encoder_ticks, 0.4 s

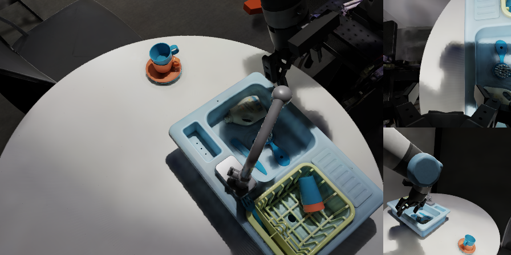R joints -205 -80 112 -102 -75 -110, 461 8 165, -19 38 -91, 97 -9 -24, 85. Camera 925 178 753, -30 -34 -89, -75 67 0
-279,1135,3325,890,1198,801,85

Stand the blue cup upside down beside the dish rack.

-575,1166,3385,1054,1488,551,85
